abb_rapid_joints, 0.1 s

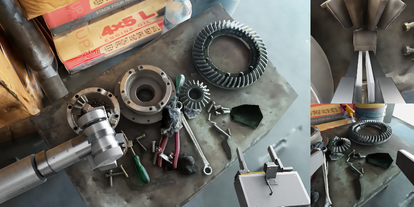R joints 61 -74 -77 -120 28 24 -7, 366 -408 179, 93 1 -37, 0 -100 -3, 80. L joints -119 -113 154 -64 -16 96 12, 428 -9 55, 1 0 -100, -99 -17 -1, 4. Camera 246 -88 938, 33 -8 -94, -7 -100 6
T_ROB_R: MoveAbsJ [60.5,-74.0,-77.3,-119.7,28.5,24.2,-7.1], vmax, fine, tool0;
T_ROB_R: g_MoveTo 80.0;
T_ROB_L: MoveAbsJ [-118.7,-113.4,154.4,-63.9,-16.0,96.2,12.4], vmax, fine, tool0;
T_ROB_L: g_MoveTo 3.9;

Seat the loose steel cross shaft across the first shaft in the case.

T_ROB_R: g_MoveTo 79.4;
T_ROB_L: MoveAbsJ [-118.7,-113.8,154.2,-63.3,-16.2,96.4,12.5], vmax, fine, tool0;
T_ROB_L: g_MoveTo 3.7;
